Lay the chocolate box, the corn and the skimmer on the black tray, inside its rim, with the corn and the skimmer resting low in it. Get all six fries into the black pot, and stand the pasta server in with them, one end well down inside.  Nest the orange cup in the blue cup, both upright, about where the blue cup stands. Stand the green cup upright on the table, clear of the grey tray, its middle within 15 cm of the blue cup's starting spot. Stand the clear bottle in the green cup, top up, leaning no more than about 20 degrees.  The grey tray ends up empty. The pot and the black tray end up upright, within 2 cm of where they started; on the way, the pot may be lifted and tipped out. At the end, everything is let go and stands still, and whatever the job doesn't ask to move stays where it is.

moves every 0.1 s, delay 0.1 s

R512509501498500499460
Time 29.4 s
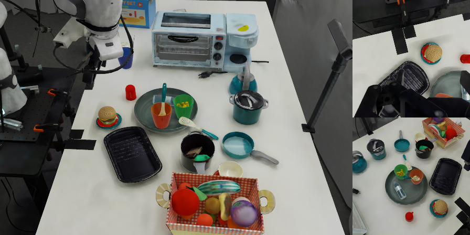C543 R436668476475594523528484595087e350563505

R524518502496501498460
R543532504492501497460
R558543506489502497460
R568550507488503497467
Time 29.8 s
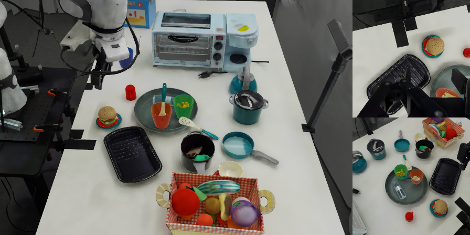C543 R444674476480596517528489595058e355564505

R573552505487503497476
R576553502486503498485
R576552500485503498494
R577551499485504497500
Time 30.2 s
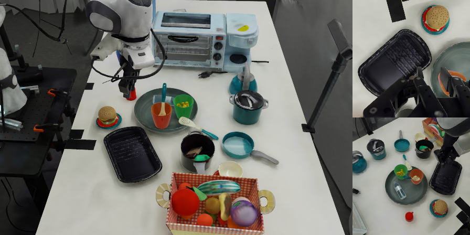C543 R464690480484599506529499596033e372570506

R578551499485504497500
R578551498485503496500
R579552498485503496500
R580552499485503496500
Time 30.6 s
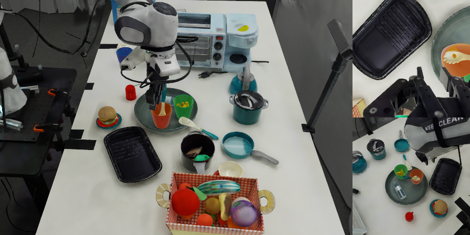C543 R485705482489599493532510594033e389582509

R581552499485503496500
R585546498485503496500
R588541497484504495500
R585533497485503496500
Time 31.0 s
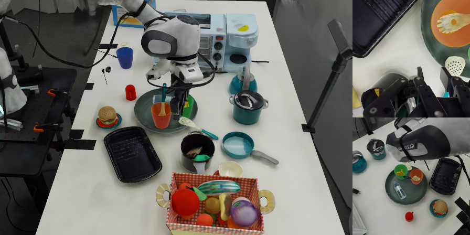C543 R509720484495598480535521591033e406601513

R579527497486503497500
R563520496488503498500
R551515495490502498500
R533509494492502499500
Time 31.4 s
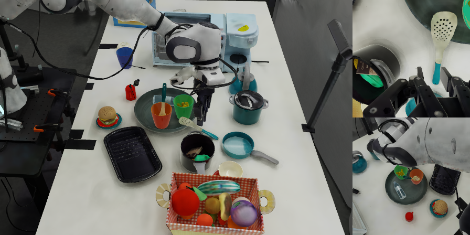C543 R524726486497596472537527589033e414618515

R521504494494502500500
R512500494496502501500
R507498494497502501500
R504498494497501501500
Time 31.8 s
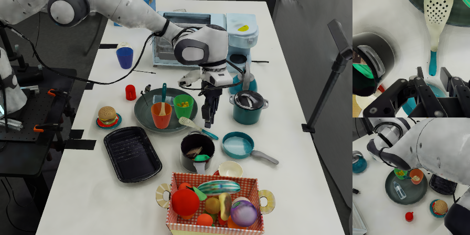C543 R529727486498595470538529588033e416626515

R502499494
R502499495
R502500497
hold
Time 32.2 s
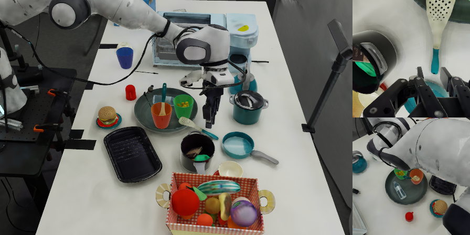C543 R529727484497594467538531587033e417629515

hold
hold
hold
hold
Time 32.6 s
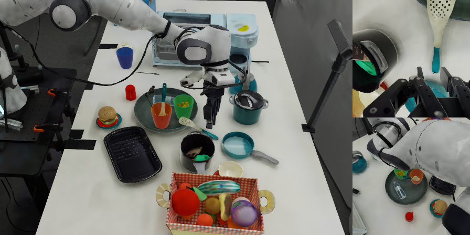C543 R530727484497594467538531587033e417629515

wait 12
R496507502
R494516503
R492525505501499500500
R492531506
R494529506
R496526505500498498500
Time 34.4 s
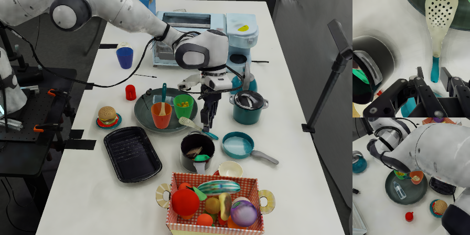C543 R526734485495595468537531587033e417630515

R499516503
R501509502
R502504501
R503502501
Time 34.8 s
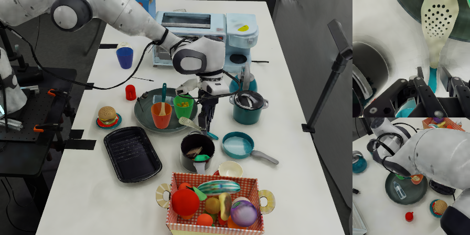C543 R525738486496595468536531588033e417630516

R503501501
R502501501
R501501500499500499466
R500500500499500499466
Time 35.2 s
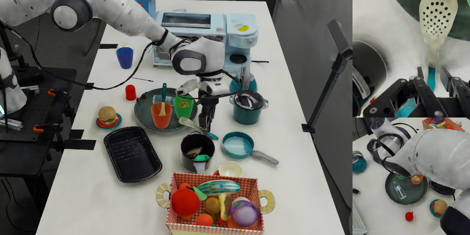C543 R526738486498595468536531588026e417630516

R500499499500501500469
R499499499500501500478
R499498499500500500487
R499498499500500500488
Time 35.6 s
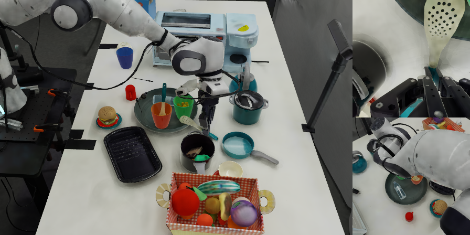C543 R526739486498595468537531588011e417630516

R499498499500500500488
R499498499500500500488
hold
hold
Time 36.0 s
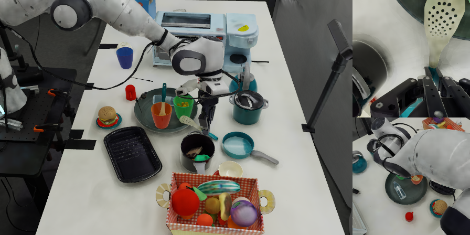C543 R526738486498595468537531588011e417630516

hold
hold
R503488500
R506476498
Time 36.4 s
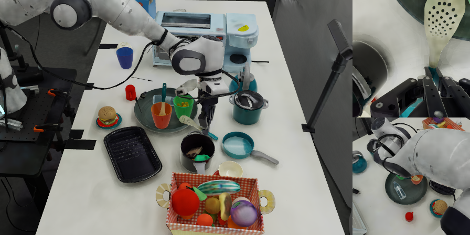C543 R526738486498595467537531588011e417629516

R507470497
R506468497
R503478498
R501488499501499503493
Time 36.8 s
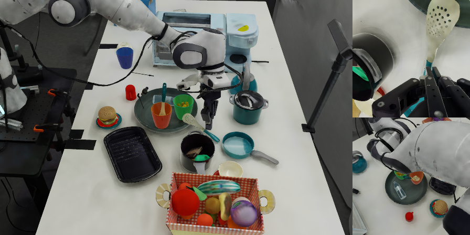C543 R528729485500594467538530587000e416626516

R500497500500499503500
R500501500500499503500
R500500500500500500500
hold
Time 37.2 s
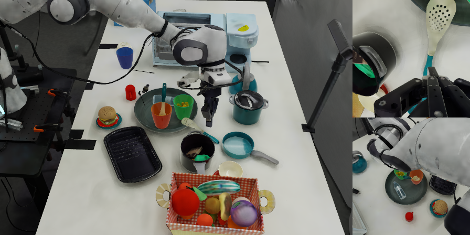C543 R528728485499594467539531587000e416625516

hold
hold
R500501498502503499529
R499502496504507499529
R498506494506510499526
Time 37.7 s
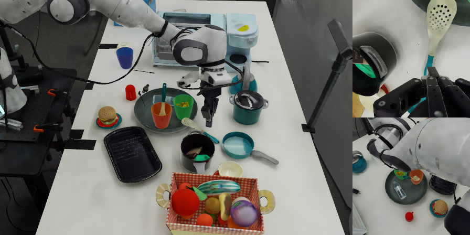C543 R528728484499595467540530587011e416625516

R497510493508513499517
R498520495506510499514
R500530499505507500506
R502535503504504500500
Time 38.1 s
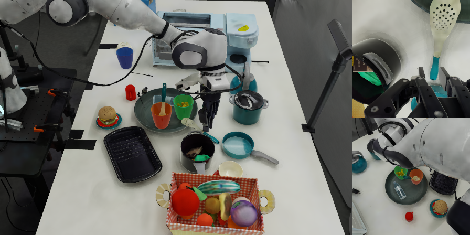C543 R526732481496596471547527584034e416627514

R506536505503503499500
R509526505503502498500
R511516504503502497500
R511508503503502497500
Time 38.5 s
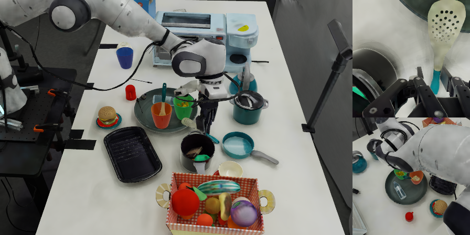C543 R525738482495596471547528584034e417630514

R511504503503502497500
R510504502503502498500
R509505502503502498500
R507505501503502498466
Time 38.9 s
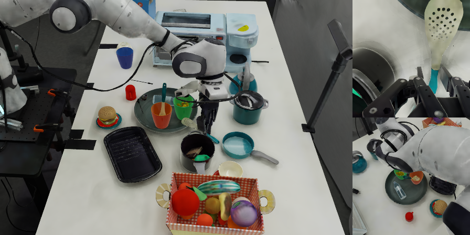C543 R526738482496596472548526584034e417631513

R505504501502501499466
R504502501501501500468
R502500502500500500478
R500499502500500500487
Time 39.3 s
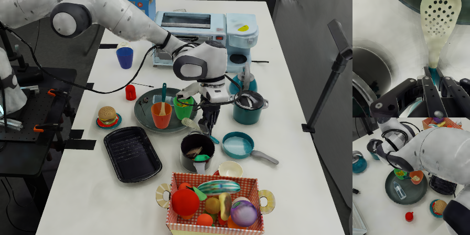C543 R528739482498597474550524584012e417633512

R498499502500500501488
R497499501500500501488
R497499501499500501488
R498499500
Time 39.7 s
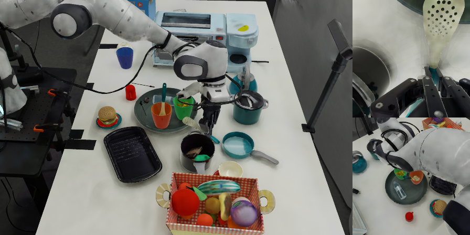C543 R528740483497597474549524584012e417634512

R498499500
R498499500
R498499499
R501486498
R504474496
R505467495
R506464494
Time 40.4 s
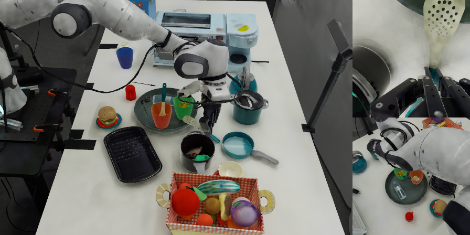C543 R529736483497596474550524583012e417633512

R503473495
R501484495
R499493496
R499497496
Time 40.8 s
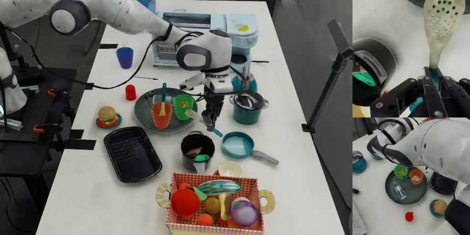C543 R530730482497596474551524583012e417631512

R499497496
R499497496
R499497496
R499498497
R499498498
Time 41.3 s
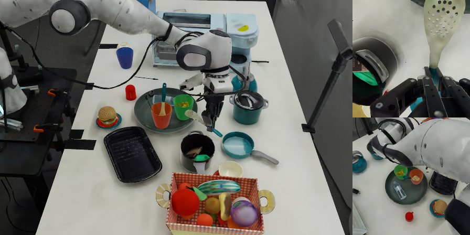C543 R530730481497596473550525583012e417631512

hold
hold
hold
hold
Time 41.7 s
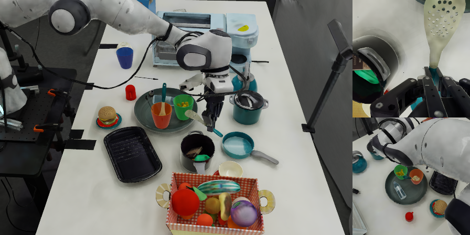C543 R530729481497596473549525583012e417631512

hold
hold
hold
hold
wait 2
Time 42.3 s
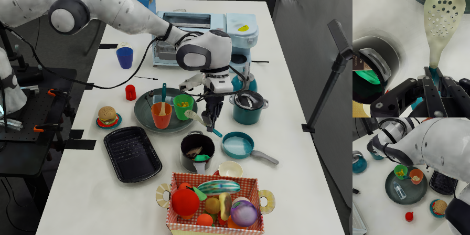C543 R529729481496596473549525583012e417631512

hold
hold
hold
hold
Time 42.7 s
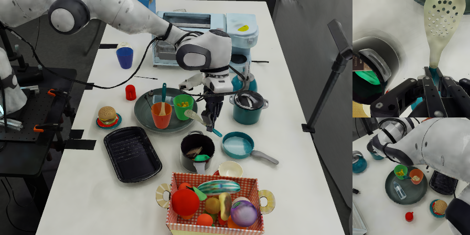C543 R529729481496596474549525583012e417629512

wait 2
R495485497500501499490
R490471495499503499490
R470455487498508498490
R451445481496512497490
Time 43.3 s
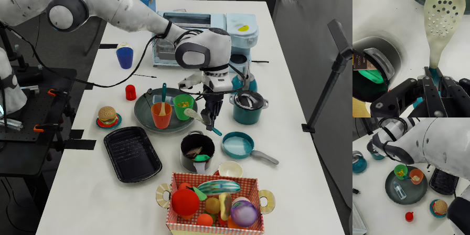C543 R528724480497597474551524583012e415623512

R429457474495517496490
R411472471495521496490
R395495470495523498490
R384515468495524499490
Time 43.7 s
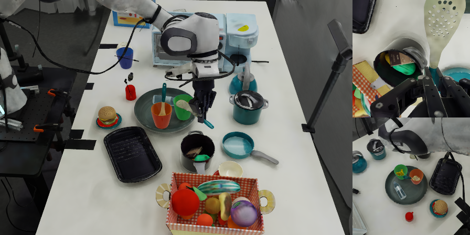C543 R514709471499595469565524572012e407603515

R384530469495524498490
R395531470494523496490
R406527471494523494490
R414523471494522493490
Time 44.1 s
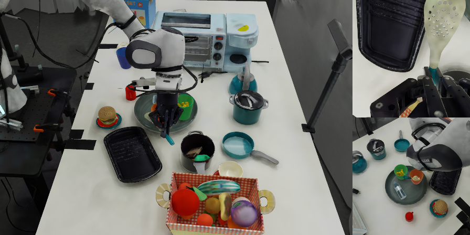C543 R478722459491593465581527552012e398589517

R424520473494521493490
R433518473495520493490
R453521480496515494490
R471524484496511494490
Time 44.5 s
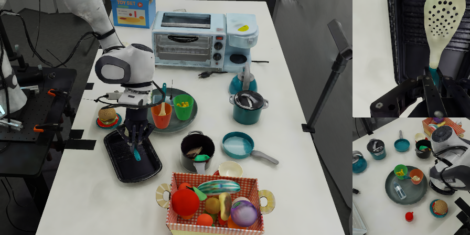C543 R458730453489592464589526538012e396587517

R490524489496507495490
R502525489496505496490
R509518489496503497490
R512511489497503497490
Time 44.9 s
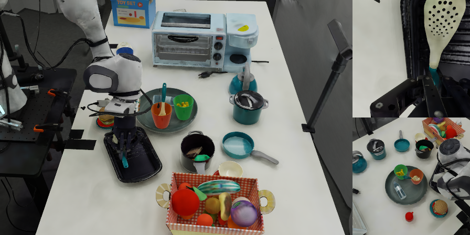C543 R452737453489592463590525535012e397589518

R513505489498503497490
R515500489498503497490
R515499489498503497514
R515499489498503497510
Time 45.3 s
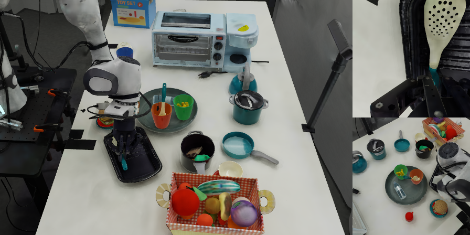C543 R452739452489592463591525535012e399591518

R513499489498503498510
R509501491
R504502494
R501502498
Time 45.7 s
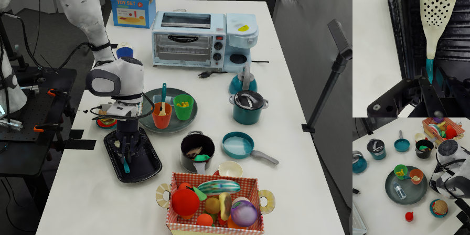C543 R456738450491592461592523532021e400592518

hold
R499499501
R499498502
R498498502
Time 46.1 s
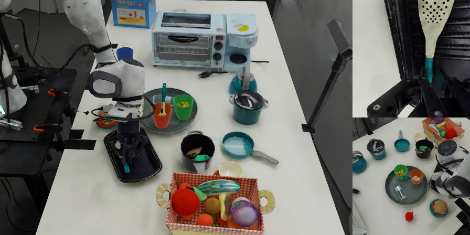C543 R456739449490592461592523532021e401593518

R498498502
R498498502
R498498502
R498498502
R499498502
R499498501
R499498501
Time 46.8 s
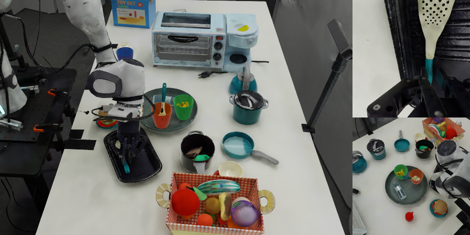C543 R456739450490592461592524532021e400593518

R499498500
R499498500
R499498500
hold
hold
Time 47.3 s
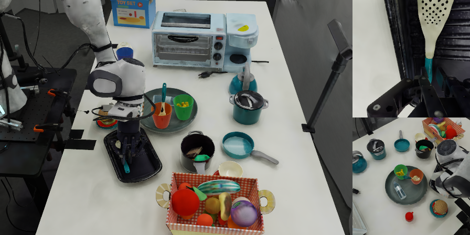C543 R456739450490592461592524531021e400592518

hold
hold
hold
hold
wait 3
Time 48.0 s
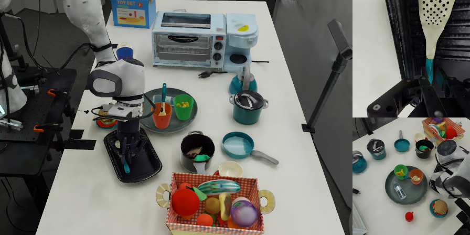C543 R455738450490592461592524531021e399591518

hold
R500486500
R500472500
R512459499501490504500
R523450499503480508500
R546458496506463514519
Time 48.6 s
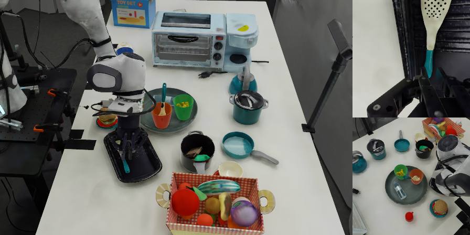C543 R458730450490592461589526538021e397588517

R565468490507449519518
R579480486510440520516
R583489482511438519507
R563499482507454514500
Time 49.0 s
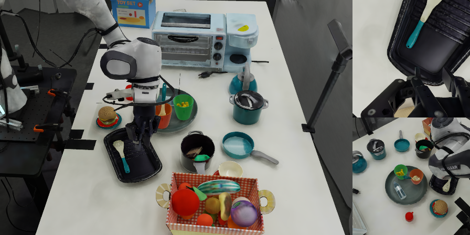C543 R476719451493594467551532580040e395586510

R563504482510454510500
R564509486512452508500
R554510490511461506500
R558509489515460501500
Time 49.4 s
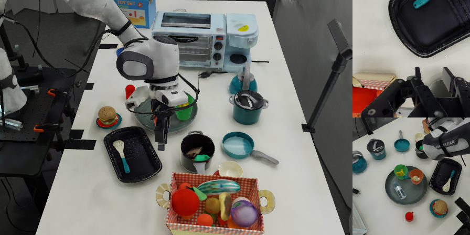C543 R493716448499597476502524597040e398591499

R562508490519457497500
R565507491523454491500
R566506488525454486500
R563507486525457481500
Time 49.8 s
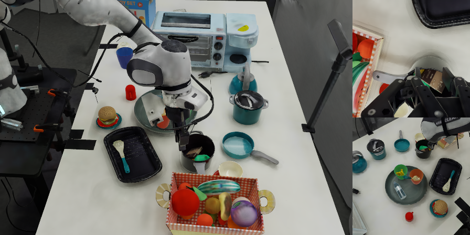C543 R508713448512599500457505590040e399599485

R561508487526460477500
R556509488524466475500
R552510489523472475500
R543510489519480479500
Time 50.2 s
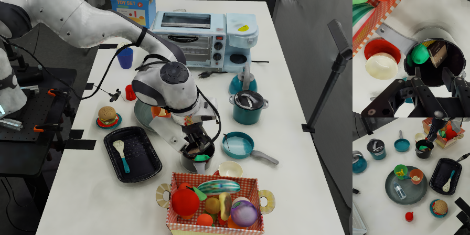C543 R519712447526592531427497569040e399611471

R536510489515486482500
R527511489510493488500
R520510490506498492500
R514509491504500495500
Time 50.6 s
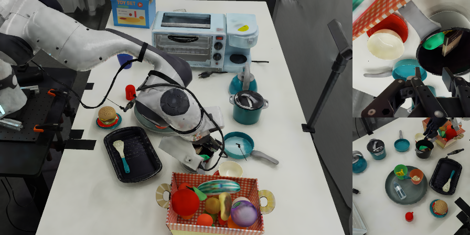C543 R525713447531586542420499560040e400621466

R510508491503501497500
R507508491502502498500
R506509490502502498500
R506509491502502498500
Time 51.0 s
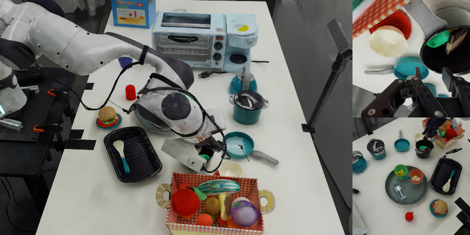C543 R526713446532585543420499560040e400624466

R505506493
R504502495
R502498497
R501496499
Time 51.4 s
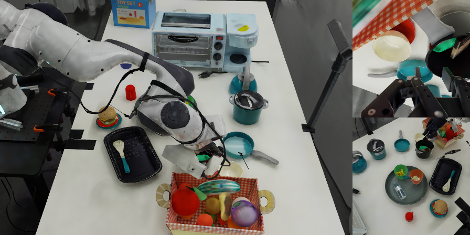C543 R527716445534584544421500562040e401628465

R500496500
R499498501
R498500501
R498500501
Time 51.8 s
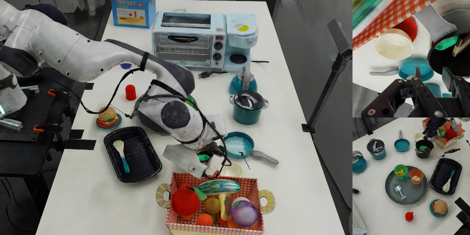C543 R528715445534583544421500561040e401628465

R498500501
R498500501
R498500501
R498500501
R498500501
R498500501
R498501501
R498500501
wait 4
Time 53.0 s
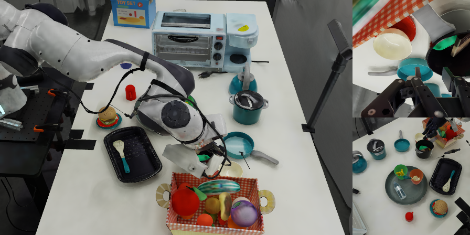C543 R528715445533583544421500561040e401628465

R499500498
R499501498
R499501498
hold
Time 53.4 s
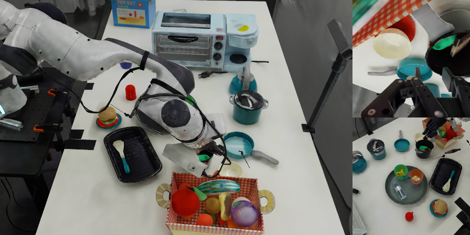C543 R527715445533584544421499561040e401627465

hold
hold
hold
hold
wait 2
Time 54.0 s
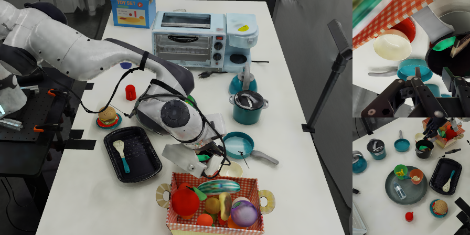C543 R527715445533584543421500561040e401627465

R501508500
R502517500
R502526500
R504533500
R505533500
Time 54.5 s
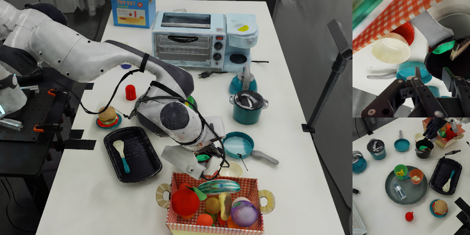C543 R526719445533584544421498562040e401628465

R507530500
R509519499
R510510497
R510505496
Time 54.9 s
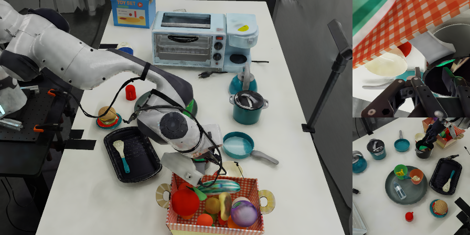C543 R526725446532584544422498562040e401631465

R510503496
R509504497
R508505497
R508504497499499498460
